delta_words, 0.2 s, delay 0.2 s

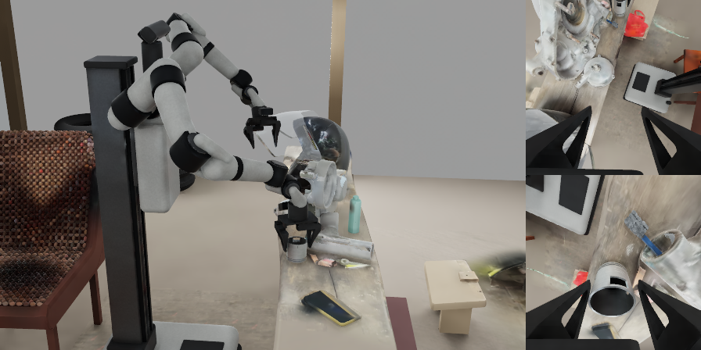R 99 807 1613, 0 100 0, 95 0 32, 74. L 6 640 2063, 14 82 -56, -97 1 -24, 77. Camera 851, 0 34 94, 100 0 0

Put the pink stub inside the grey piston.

R right 1 up 12 tipaway 0 open 2 L open 2
